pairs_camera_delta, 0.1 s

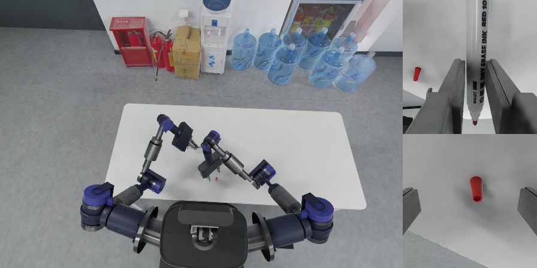R 77 254 1375, 17 61 77, 74 -60 31, 72. L -40 83 1412, 57 53 63, 31 -85 43, 14. Camera 1405, 0 -46 -89

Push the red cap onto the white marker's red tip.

R: position x=+6 y=+6 z=+6 rotation rx=+0.0 ry=-0.1 rz=+0.0 grip=-33 | L: position x=+0 y=+0 z=+0 grip=-14
